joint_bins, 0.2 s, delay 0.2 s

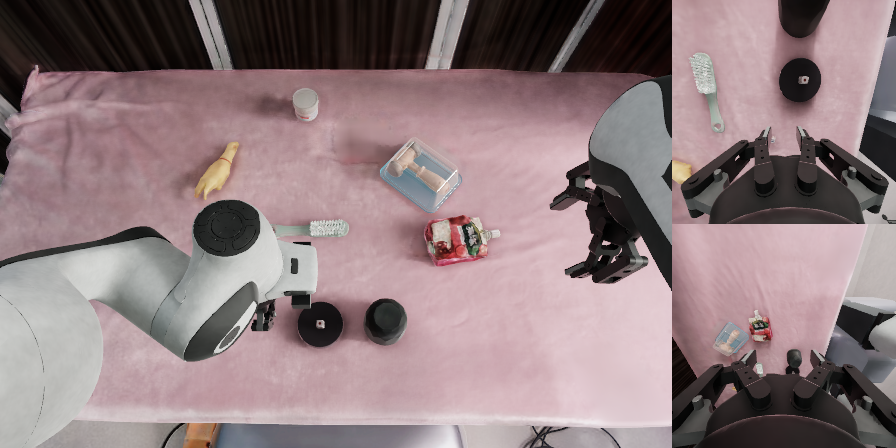R joints -53 -13 34 -135 24 117 12, 444 -334 269, 0 26 -97, -100 -1 0, 85. L joints 13 12 -32 -146 18 156 11, 424 85 74, 1 2 -100, -100 2 -1, 40. Camera 224 -40 862, 39 1 -92, -3 -100 -2

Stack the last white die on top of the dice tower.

128 128 128 128 128 128 128 255 128 130 132 130 129 127 129 120
